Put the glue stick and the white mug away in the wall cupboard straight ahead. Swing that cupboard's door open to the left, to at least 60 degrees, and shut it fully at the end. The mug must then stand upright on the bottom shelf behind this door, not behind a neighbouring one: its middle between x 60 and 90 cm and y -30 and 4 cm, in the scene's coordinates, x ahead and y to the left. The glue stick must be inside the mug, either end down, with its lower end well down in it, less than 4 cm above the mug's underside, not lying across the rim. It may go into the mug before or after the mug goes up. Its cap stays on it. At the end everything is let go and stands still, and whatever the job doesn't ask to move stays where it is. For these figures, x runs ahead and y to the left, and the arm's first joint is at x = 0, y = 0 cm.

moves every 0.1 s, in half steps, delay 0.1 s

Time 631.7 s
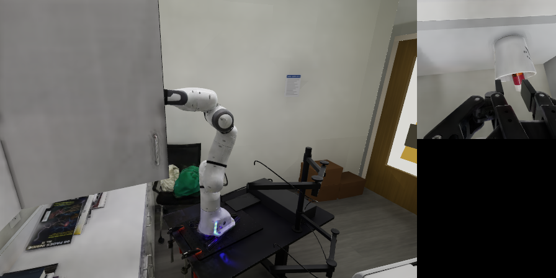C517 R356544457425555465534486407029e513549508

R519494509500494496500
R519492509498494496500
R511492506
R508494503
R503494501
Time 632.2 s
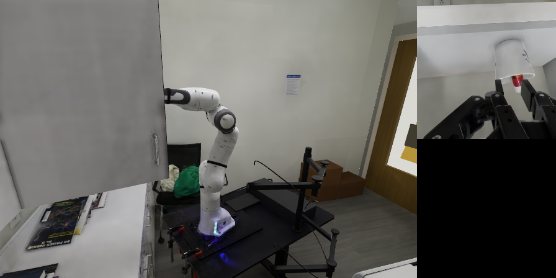C517 R359544459426557465533486407029e515549508

R502494499
R500494500
R500494500
R499494498
R498492496
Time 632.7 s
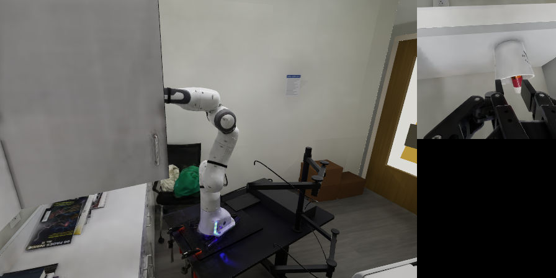C517 R360544459426557464534485407029e515549509

R499492494
R498492495
R498494496
R495498498
R496500500
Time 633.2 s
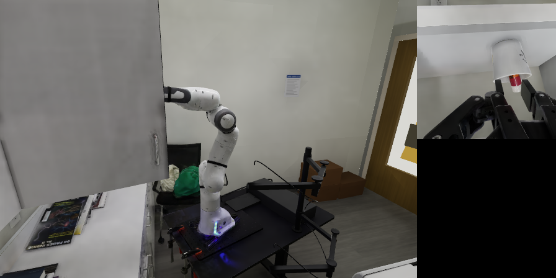C517 R360543459427557462536485408029e516549509

R496500500
R496500500
R514500498502502499500
R533498500
R568496500504502500500
R602496502506504499500
R643498506508506499493
R671504511510510498493
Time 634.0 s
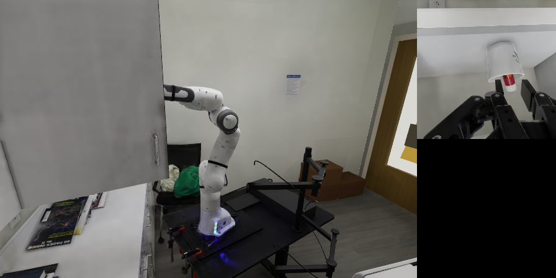C517 R369541457428558462538486408026e523551510

R693508514510512498491
R702512519510514498500
R702514521511514500493
R699516523511514500500
R694518522511516500492
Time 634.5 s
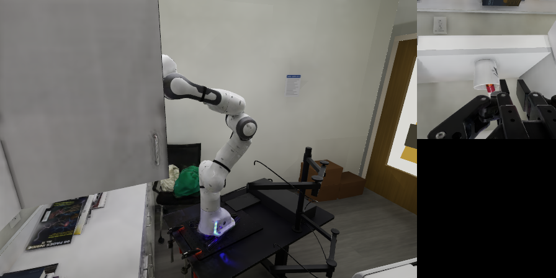C517 R401538457429561465537490408015e543559513

R689518520511516500500
R684518520511516500494
R682516519511516500500
R676514511509518500491
R673512504510520502494
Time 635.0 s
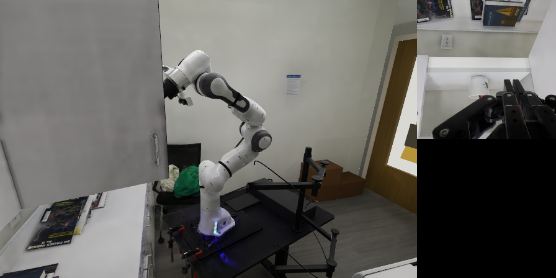C517 R441537458430565471534495406005e563576516

R661508474508528503500
R651504445507536506500
R623504408504546509500
R599502383503554512500
R561500367502562514500
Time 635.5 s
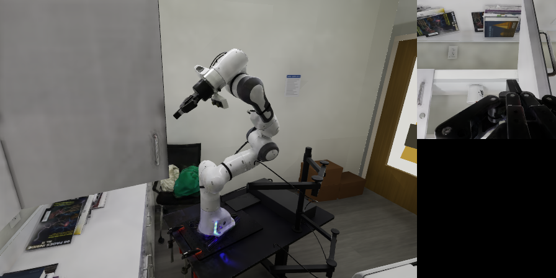C517 R471538447427565481524498403000e571586512

R533498358502564514500
R469494378502562514500
R419490398499556513500
R378488430498548510500
R360486453497544508500
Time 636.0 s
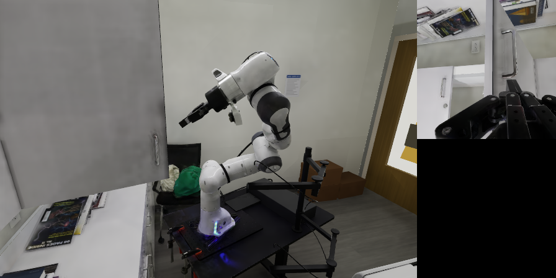C517 R475540423419558507492501400000e570588488

R367486501498540505500
R377486538498536505500
R388488583498522505500
R399492611498510505500
R396498634498500505500
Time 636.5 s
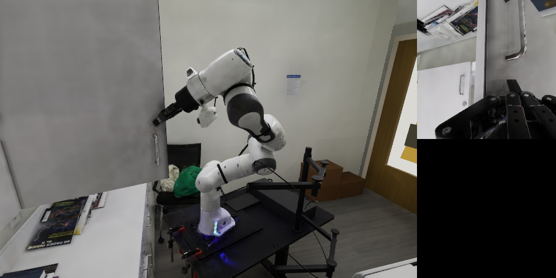C517 R452537427421557523472500404000e561582476

R389504653500494504500
R378512653502490504500
R370516646503488503500
R361518635504488505500
R357518626504488505500
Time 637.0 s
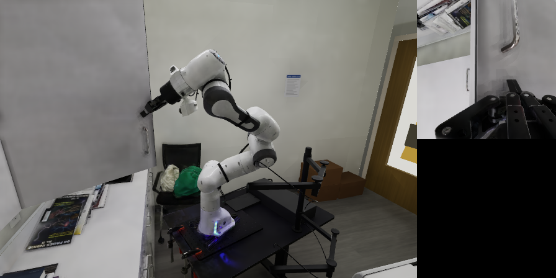C517 R433536454420557515479497402000e562578486

R349518614506488504500
R345518605506488504500
R337516591506488504500
R333514582505488502500
R327512569505486502500
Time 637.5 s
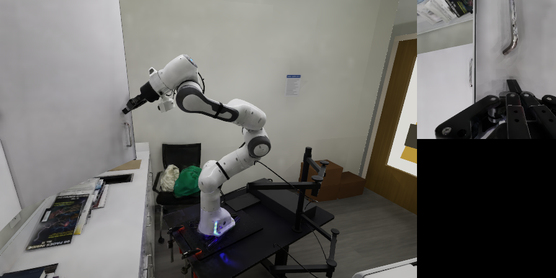C517 R406537473418557509488498401000e554568493

R325510559505486502500
R325506544503486503500
R329500533503486503500
R342496519503488503500
R354492511503488503500
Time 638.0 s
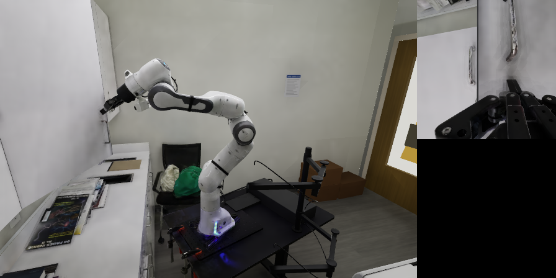C517 R380539483418557502496498400000e538557497

R371490501504490505500
R383488498504490505500
R398488493504492505500
R409488493504494505500
R422488491502494505500
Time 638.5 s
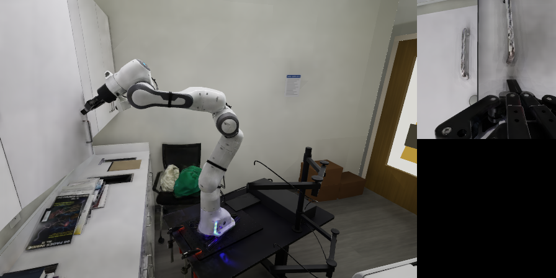C517 R357539484419558497503498400000e518550501

R428488491502496505500
R437488491502496505500
R441488491502496505500
R448488492503496507500
R453488493505496506500
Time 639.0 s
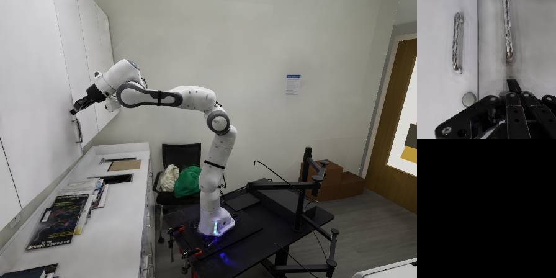C517 R348539483419558494506497400000e509549502

R460488494505498506500
R466488493502498505500
R473490493502500505500
R477490493502500505500
R480492494504500505500
